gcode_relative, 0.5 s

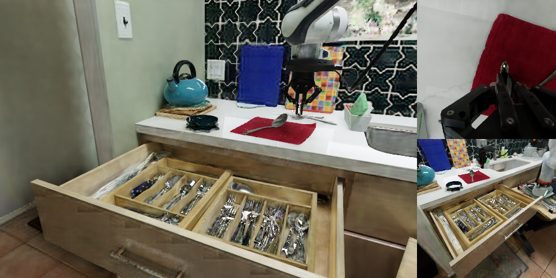R 532 -316 92, -1 -3 -100, 87 49 -3, 12. Camera 140 527 298, 66 -67 -34, -71 -71 0

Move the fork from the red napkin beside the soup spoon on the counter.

G91 G1 X-0.3 Y-39.6 Z0.3 A-0.8 B0.8 C19.8 S0.0
